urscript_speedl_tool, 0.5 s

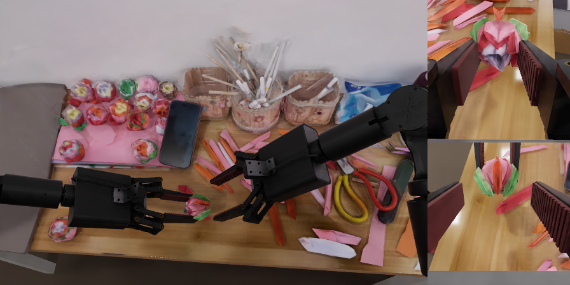R -43 655 222, -73 68 -9, -9 3 100, 64. L -105 685 215, 82 57 6, 11 -5 -99, 35. Camera 761, -7 88 46, 100 8 0

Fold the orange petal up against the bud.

speedl(in_tool([0.020, 0.003, -0.002, -0.01, -0.27, -0.03]), a=5) # right
rq_move(137) # right
speedl(in_tool([0.000, 0.000, 0.000, 0.00, 0.00, 0.00]), a=5) # left
rq_move(154) # left
